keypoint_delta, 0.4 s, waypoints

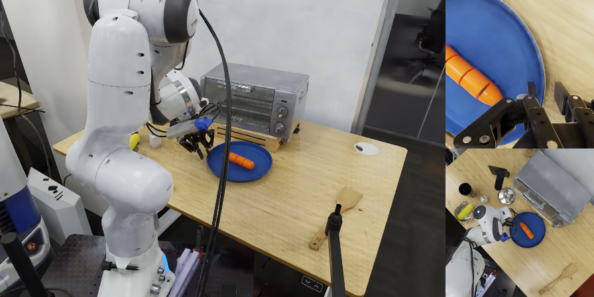R -66 697 995, 34 94 -5, -94 35 7, 28. Camera 736, 0 56 83, 100 0 0

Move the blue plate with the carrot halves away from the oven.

R507517501492504504500500504
